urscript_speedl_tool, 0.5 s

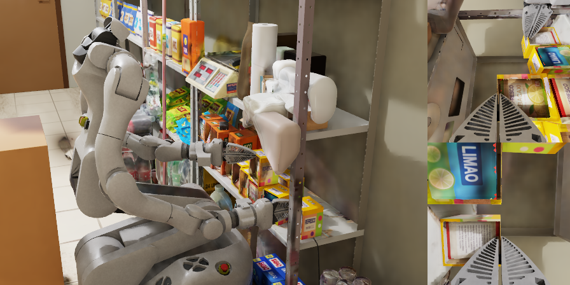R 291 803 1559, 92 0 38, 0 -100 0, 2. L 146 690 1758, 99 -1 -13, 1 100 1, 1. Camera 915, 0 34 94, 100 0 0

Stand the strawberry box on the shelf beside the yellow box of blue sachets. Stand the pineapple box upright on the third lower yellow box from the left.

speedl(in_tool([0.000, 0.003, -0.008, -0.01, 0.00, 0.00]), a=5) # right
rq_move(186) # right
speedl(in_tool([0.003, 0.000, -0.027, -0.01, -0.02, 0.00]), a=5) # left
rq_move(192) # left
